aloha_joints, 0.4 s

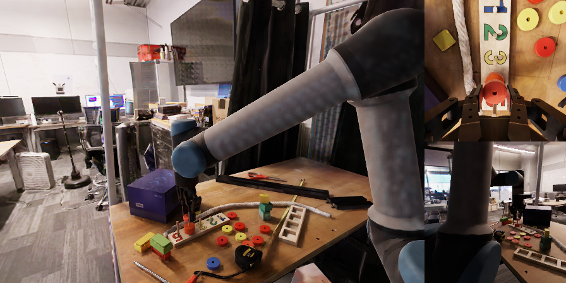R joints -334 -105 -105 -60 90 125, 554 119 80, 0 0 -100, -99 16 0, 33. Camera 48 473 471, 71 -66 -24, -68 -73 -3
[-5.834, -1.839, -1.830, -1.044, 1.574, 2.183, 0.39]

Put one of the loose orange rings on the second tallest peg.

[-5.834, -1.848, -1.839, -1.027, 1.573, 2.183, 0.00]
